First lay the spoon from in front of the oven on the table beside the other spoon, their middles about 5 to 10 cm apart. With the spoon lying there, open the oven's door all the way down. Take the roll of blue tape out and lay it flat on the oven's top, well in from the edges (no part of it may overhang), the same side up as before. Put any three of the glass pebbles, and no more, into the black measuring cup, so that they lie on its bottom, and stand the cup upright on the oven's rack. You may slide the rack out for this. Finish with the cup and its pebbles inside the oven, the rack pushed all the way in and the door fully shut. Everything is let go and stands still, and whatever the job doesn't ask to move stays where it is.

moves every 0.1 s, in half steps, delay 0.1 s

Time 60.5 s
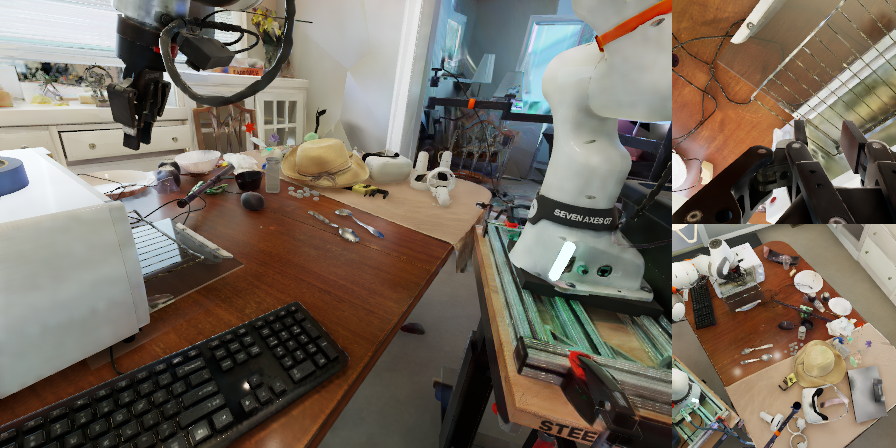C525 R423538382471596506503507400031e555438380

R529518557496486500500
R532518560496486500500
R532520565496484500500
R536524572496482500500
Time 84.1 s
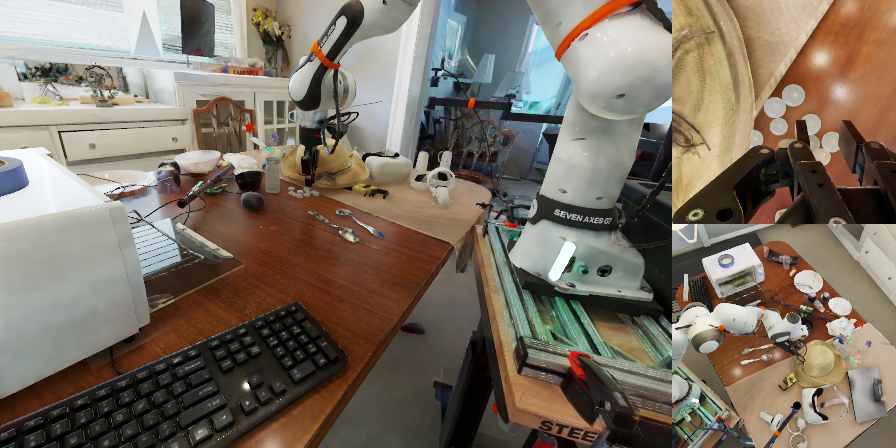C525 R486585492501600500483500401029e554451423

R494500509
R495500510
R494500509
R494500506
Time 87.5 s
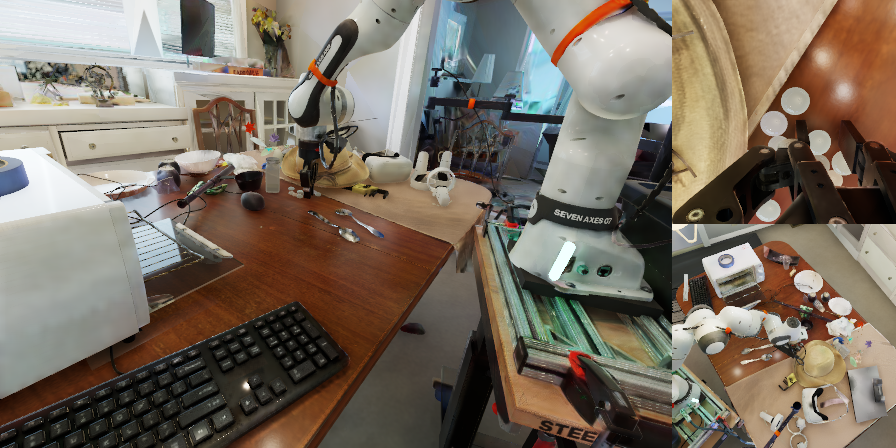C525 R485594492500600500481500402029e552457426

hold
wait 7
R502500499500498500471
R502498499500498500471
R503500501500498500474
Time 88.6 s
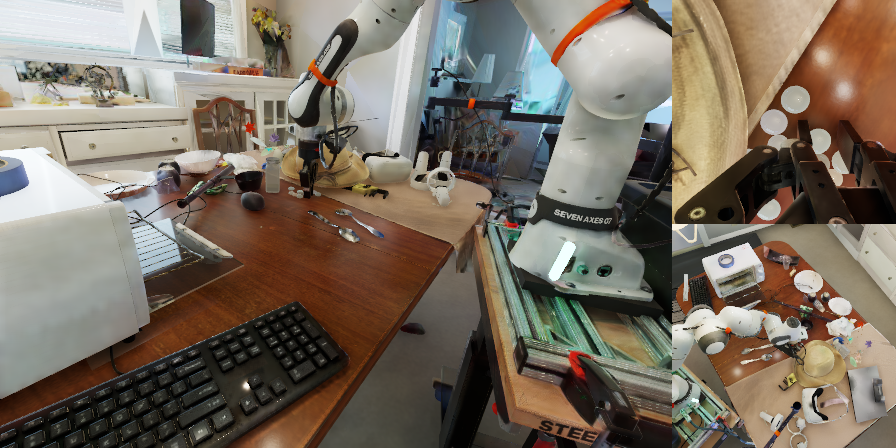C525 R485594492500600500481500402022e552457426

R506500501499498498482
R506484501499500498482
R506470501499498498482
R490448488502494499490
R473426472504488500490
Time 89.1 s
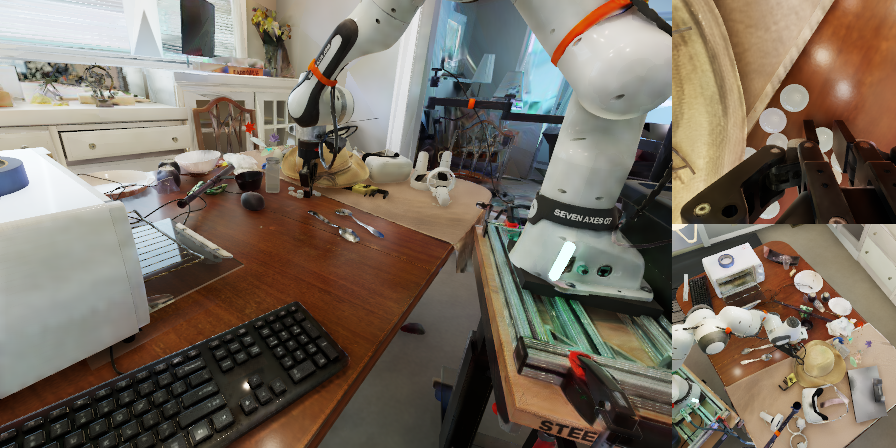C525 R485594492500600500481500402018e551457425

R454418454507482500490
R443418437511476498490
R445428429509476496490
R447438429511476495490
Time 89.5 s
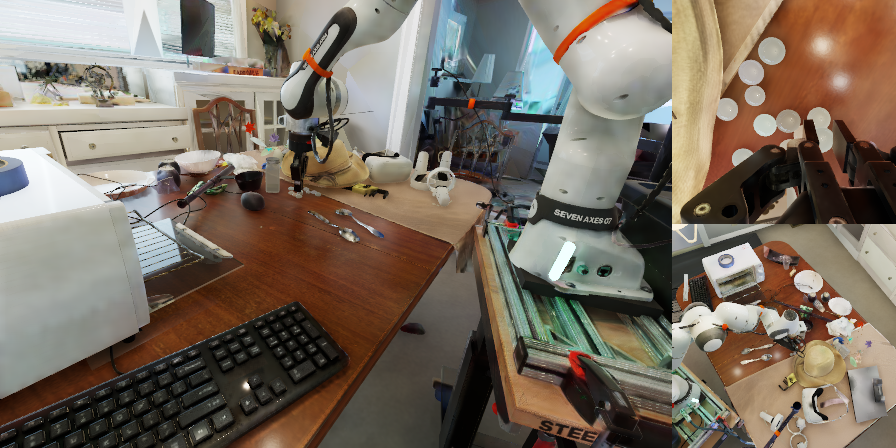C525 R476588487497600503489502401018e551455422

R450444433513476494490
R452446440514478496490
R440444458517474496490
R430444476518472498490
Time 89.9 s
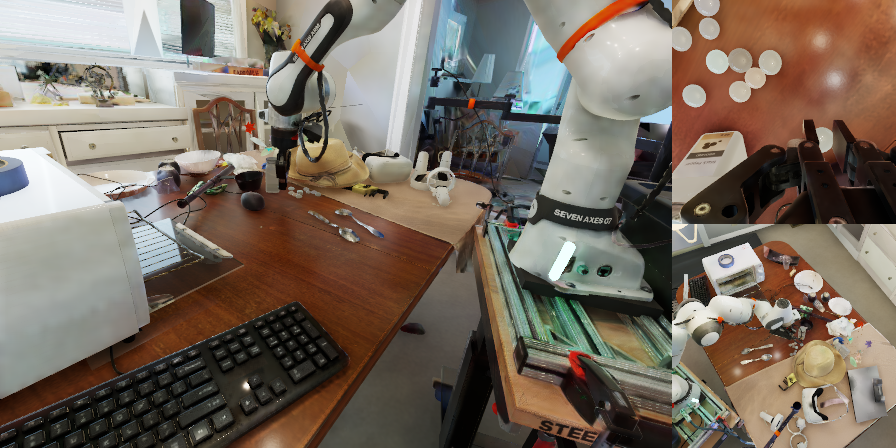C525 R466584477496600507502507400018e549453416

R432448491518474498490
R433456522518472498490
R433468548518470498490
R437476562517470496490
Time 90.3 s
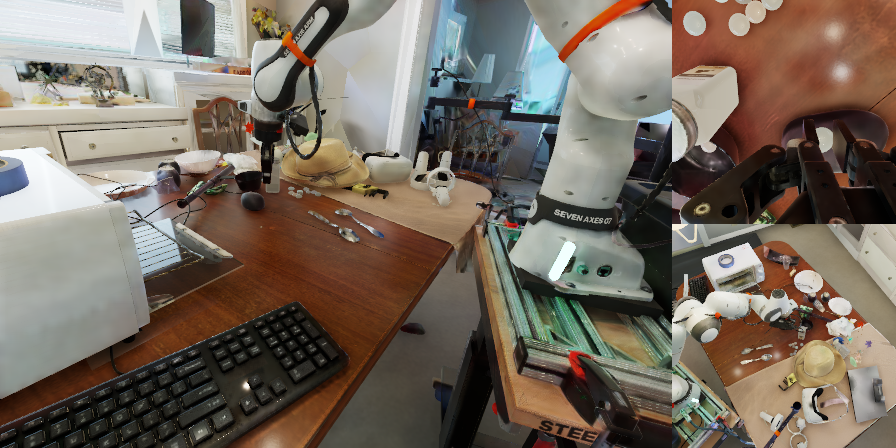C525 R455578474493599513515514402018e547454414

R440482577516472495490
R446486587516472495490
R450486589513474494490
R464486570510480494490
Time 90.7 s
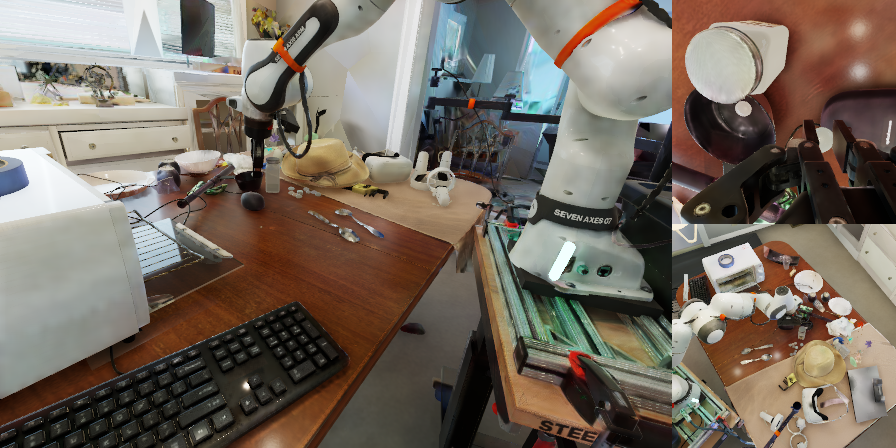C525 R446577483490598519527521406018e544461416

R468486561508482495490
R471484552508484495490
R473482546508486495490
R477480541507486493490
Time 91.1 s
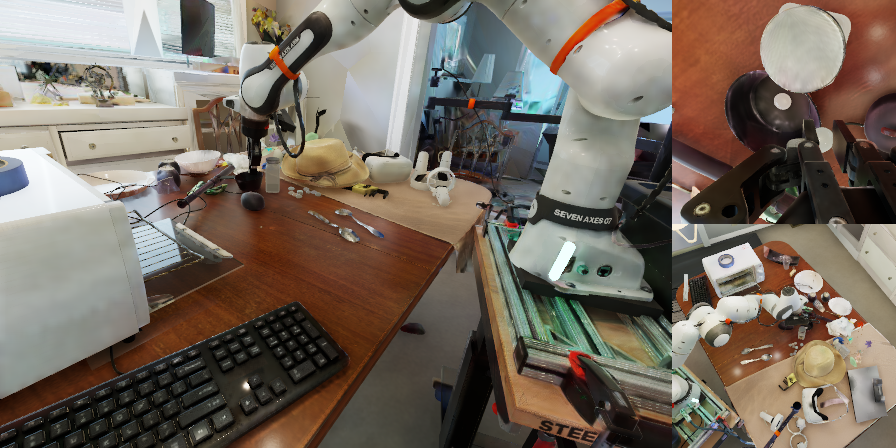C525 R442578492488597521533524409018e542468420

R482480535506488494490
R485480529506490494490
R488480526506490494490
R489480524506492494490
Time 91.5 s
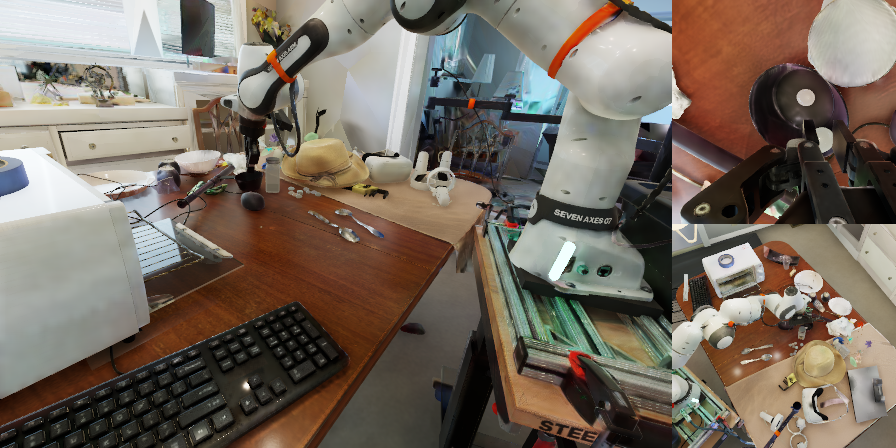C525 R439578496487596523537526411018e541472422

R491480523505492492490
R491480523505492492490
R495480518505492492490
R497480514506494494490
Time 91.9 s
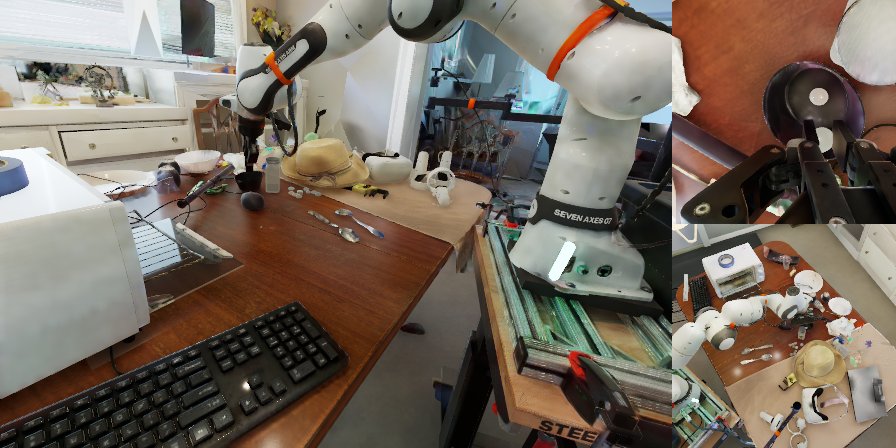C525 R437578499486596523539527412018e541475424

R500480507503494493490
R502480503503496493490
R502478503503496493490
R505478504503496493490
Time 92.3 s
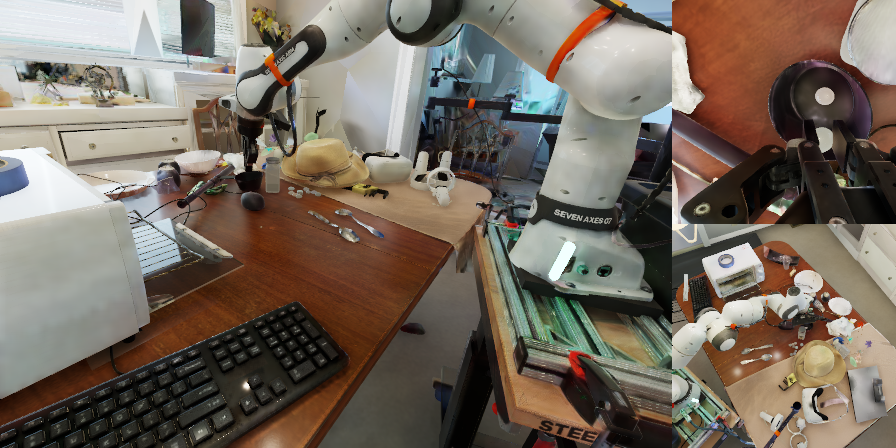C525 R436578500486596524540527412018e541477424

R504480502503496493490
R503486501
R503492498
R503496498
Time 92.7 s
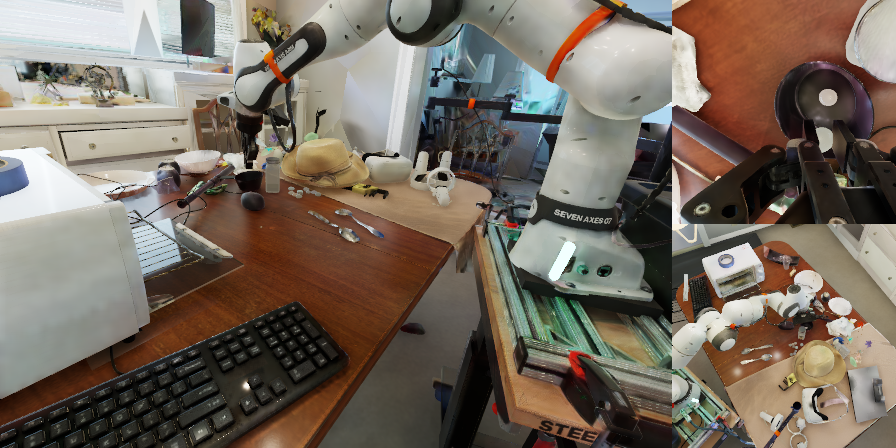C525 R437576500488596525542527413018e541477424

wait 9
R498512501
R495524503
R493534504
R491544508
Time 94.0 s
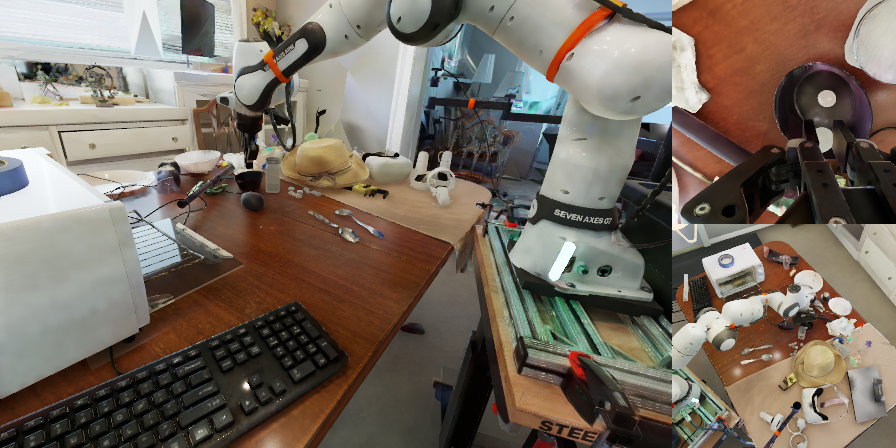C525 R437576500489596524542527413018e541477424

R489540509
R486538511
R484532512
R483530514502500506490
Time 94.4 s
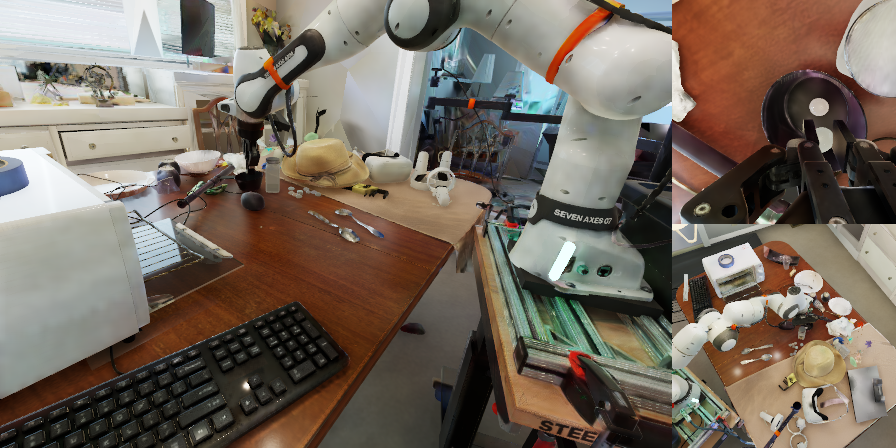C525 R438581499491597524543525413018e540479424

R481526515502500506490
R481526515503500508490
R479526516503500508490
R481528515503500508490
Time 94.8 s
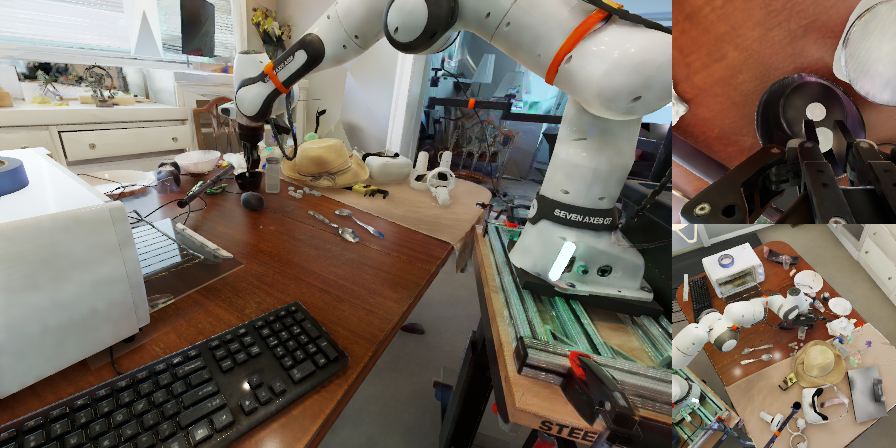C525 R439583499491597523543525413018e540480425

R481524515503502508490
R481520515503502508490
R479514516503502508490
R479512516503502508490
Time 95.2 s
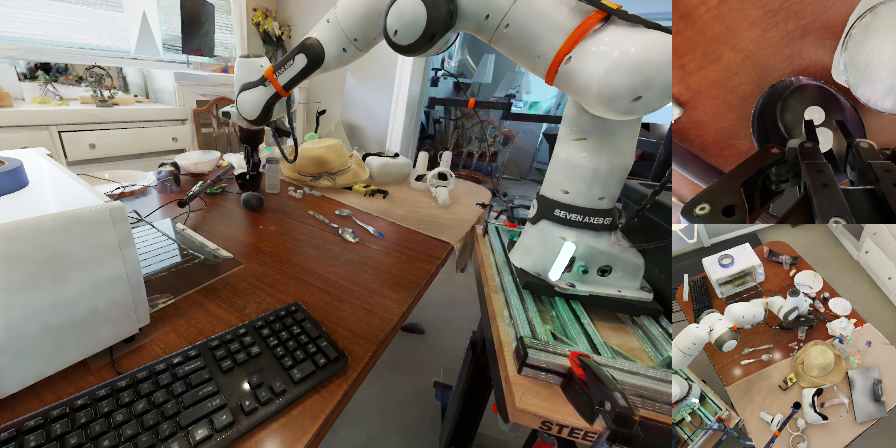C525 R439585499491597523543525413018e540481425

R479512516503502508490
R479512516503502508490
R481512512502502506490
R487510509
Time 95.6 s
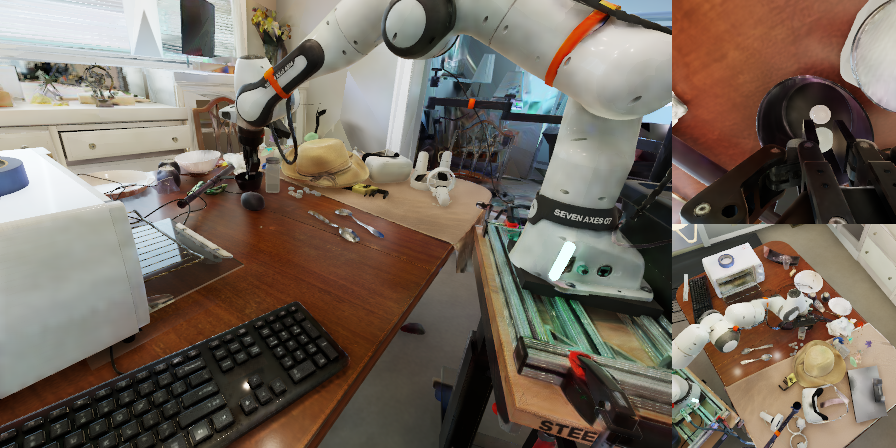C525 R438586500490596524543526413018e540482425

R491504504
R494500502
R497496499
R501496497
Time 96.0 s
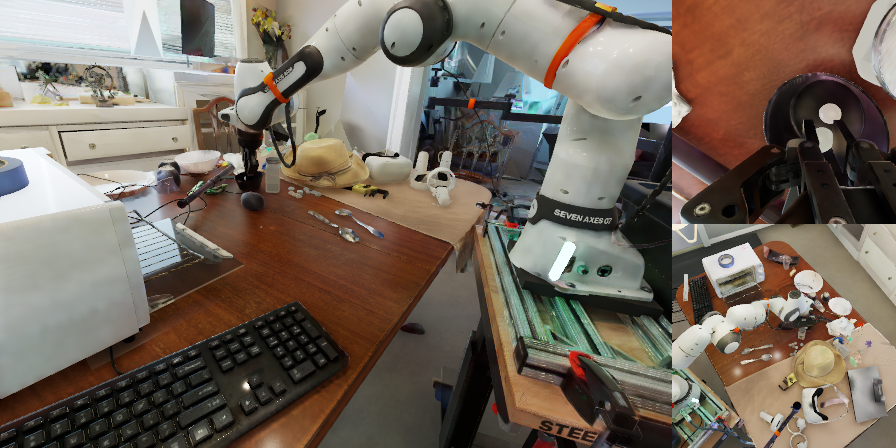C525 R436587502488596525542528413018e539485426

R502498496
R504500495
R505500497
R505500497
R505500497
R505500497
R505500497
R505500497499500498514
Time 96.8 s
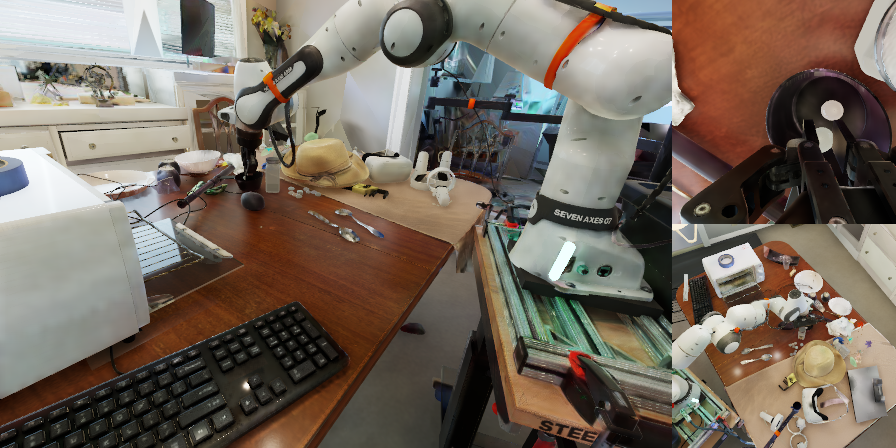C525 R436586502488596525541528413018e539486426

R505500497499500498512
R505500497499500498512
R505500497499500498505
R503498498
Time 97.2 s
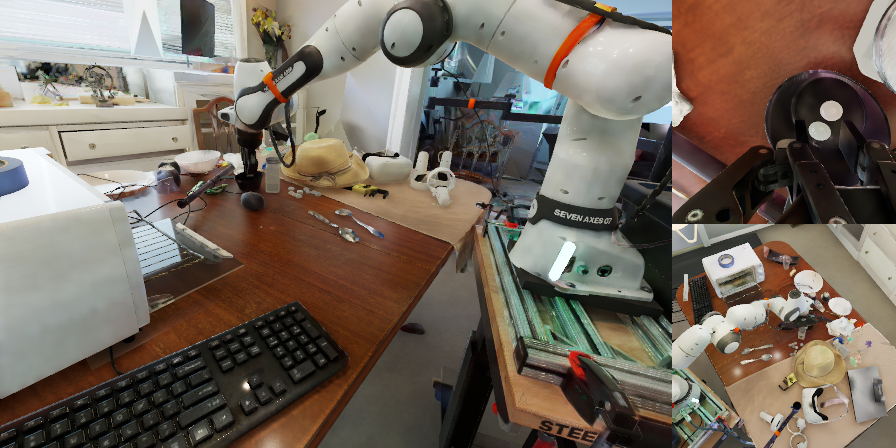C525 R436587502488596525541527413030e539486426

R503498498
hold
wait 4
R502488496
R502480496
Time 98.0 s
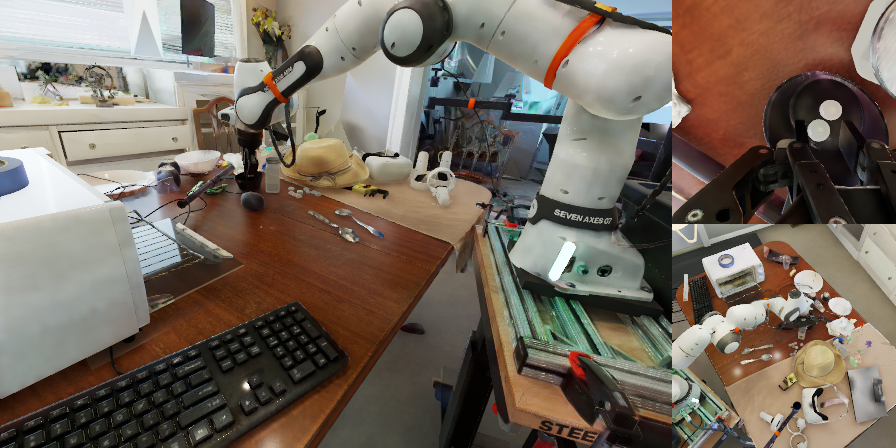C525 R436587501488596524541527413030e539485426

R503464493
R504450491
R512436478498508501500
R520428464496518500500
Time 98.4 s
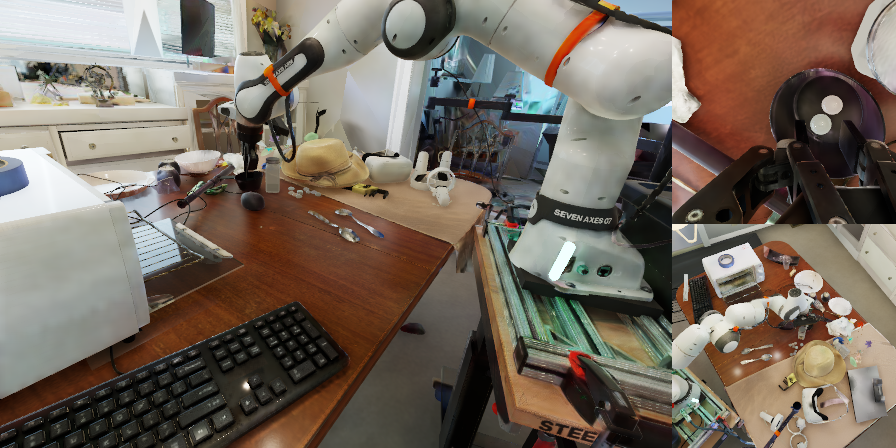C525 R436582501488596525541527413030e540481425

R532446446493534500500
R543464434491544501500
R552484429491550501500
R556496428491554501500
